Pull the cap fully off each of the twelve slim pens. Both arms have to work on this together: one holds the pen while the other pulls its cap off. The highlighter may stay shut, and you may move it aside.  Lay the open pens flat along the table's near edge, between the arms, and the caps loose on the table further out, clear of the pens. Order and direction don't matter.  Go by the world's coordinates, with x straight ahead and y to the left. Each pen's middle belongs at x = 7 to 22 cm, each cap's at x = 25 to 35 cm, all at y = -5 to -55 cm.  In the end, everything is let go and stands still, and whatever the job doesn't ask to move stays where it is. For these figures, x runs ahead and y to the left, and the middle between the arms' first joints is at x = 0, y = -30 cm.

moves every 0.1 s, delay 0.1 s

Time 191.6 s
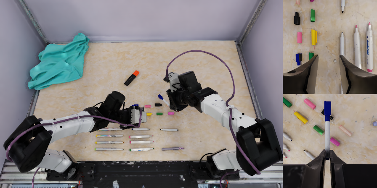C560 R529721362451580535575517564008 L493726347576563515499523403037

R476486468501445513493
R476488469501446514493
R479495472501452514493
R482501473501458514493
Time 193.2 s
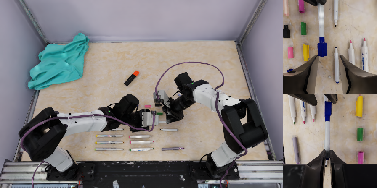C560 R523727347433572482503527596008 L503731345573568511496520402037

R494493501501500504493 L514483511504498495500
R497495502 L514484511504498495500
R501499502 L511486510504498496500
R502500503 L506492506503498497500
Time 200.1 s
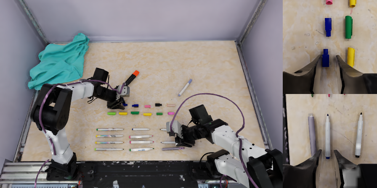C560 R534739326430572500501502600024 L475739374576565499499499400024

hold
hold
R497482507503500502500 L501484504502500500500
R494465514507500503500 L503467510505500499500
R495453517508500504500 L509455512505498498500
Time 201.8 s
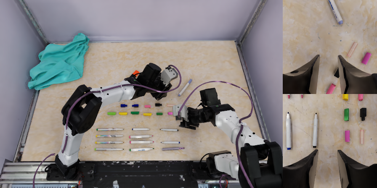C560 R538727346426566514501480598038 L528727387564565540552502415032

R497495501502498504500 L551504531504464494500
R497496501502498503500 L527515522502472496500
R498497500 L515519518502478497500
R499498500 L506508514503484497500
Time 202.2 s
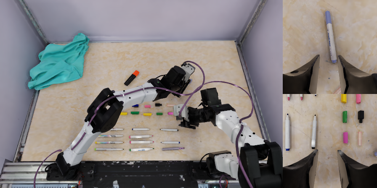C560 R537726347425564514500479598038 L545732394553563557572501431032

L507493512504489495500
L509482509505492494500
L509482508505494495500
L509482507505495495500
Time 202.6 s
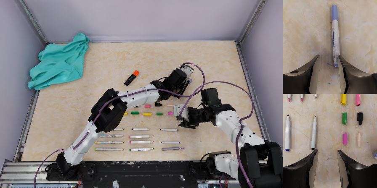C560 R537726347424563514499478598038 L544736396548564560577501436032

L509483507505495495500
L508485505505496495500
L507490503504498496500
L505493503503499497500
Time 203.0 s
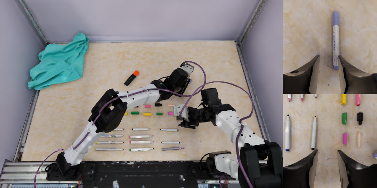C560 R537726347424563514499478598038 L546734397547562563579501439032

L503495503
L501497502
L500498501
hold
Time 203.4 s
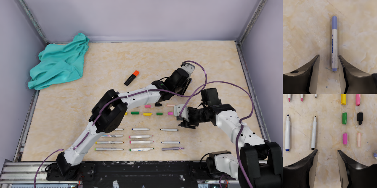C560 R537726347424563514499478598038 L547732397548559565580501440032

hold
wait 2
L505502500
L511504500
L514509500
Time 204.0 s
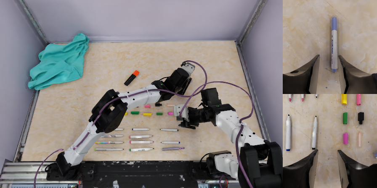C560 R537726346424563513499478598038 L547732398549558565580501440032

L512517498
L505526494497501504500
L501529494497501504500
L499525496498501503500
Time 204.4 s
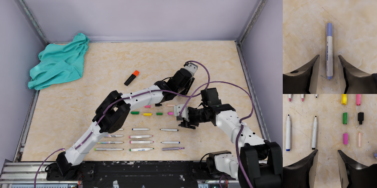C560 R537726347424563514499478598038 L551734398550557565580500439032

L500520497
L500516497
L499517497
L498518496
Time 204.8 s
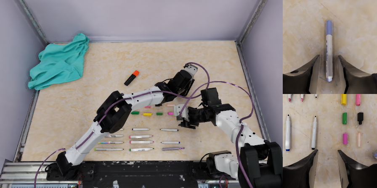C560 R537726347424563514499478598038 L552736399550557565580500439032

L497519495498500503500
L497519495498500503500
L497519495498500503500
L497518495498500503500
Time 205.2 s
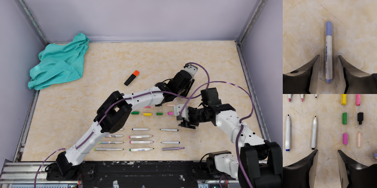C560 R537726347424563514499478598038 L552736399550557566580500439032

L497516495498500503500
L498511496
L499504498
L499503498
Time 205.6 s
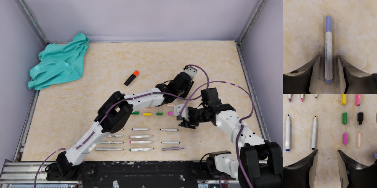C560 R537726347424563514499478598038 L551740398549558565580501439032

L499503498
L499503498
L499503498
L499503499
L499503498
L499503498
L499503499
L499503498
L499503498
L499503499
L499503499
L499503499
L499503499
L499503499
L499503499
L499503498
L499503499499501501467
L499502499499501501467
L498503500499501501478
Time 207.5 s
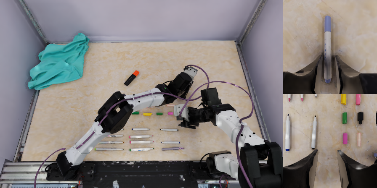C560 R537726347424564514499478598038 L552740397549558565580500439017

L496502502500500501488
L496502502500500501488
L496502501500500501488
L498484502
L499465503501500500490
L496444500500502499490
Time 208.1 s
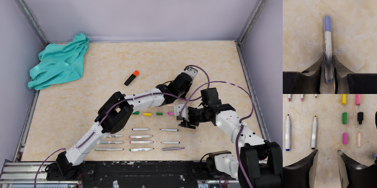C560 R537726347424564514499478598038 L552740397549559565579501439012

L495424497500504498490
L489414489500509496490
L484405482501513493490
L473412467500523488490
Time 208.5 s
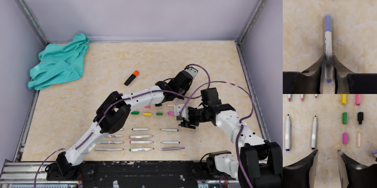C560 R537726347424564514499478598038 L548736392547567558577502436012

L461426454499531485490
L453445445498537483490
L456455444498541479490
L462460443498544477490
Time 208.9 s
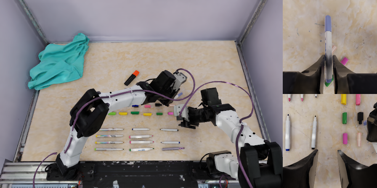C560 R537726347424564514499478598038 L533729376556573538562493422012

L466462440499546476490
L474466448501542476490
L479470455502538477490
R496500500 L491474470504530479490
